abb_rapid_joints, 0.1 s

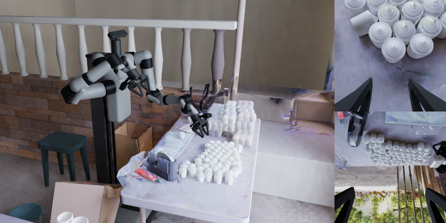R joints 48 80 112 -139 23 -66 -92, 282 -241 373, 57 1 -82, -2 100 1, 89. L joints -5 2 -22 -101 5 64 -1, 548 20 64, 58 -26 -77, -40 -92 1, 47. Camera 939 -1641 830, -33 88 -34, 93 36 0
T_ROB_R: MoveAbsJ [47.7,79.9,111.7,-139.4,23.2,-66.4,-91.5], vmax, fine, tool0;
T_ROB_R: g_MoveTo 89.4;
T_ROB_L: MoveAbsJ [-5.1,2.1,-22.2,-101.0,4.6,63.7,-0.9], vmax, fine, tool0;
T_ROB_L: g_MoveTo 46.8;

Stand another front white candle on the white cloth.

T_ROB_L: MoveAbsJ [-5.1,2.2,-22.0,-100.8,4.6,62.9,-1.4], vmax, fine, tool0;
T_ROB_L: g_MoveTo 48.4;
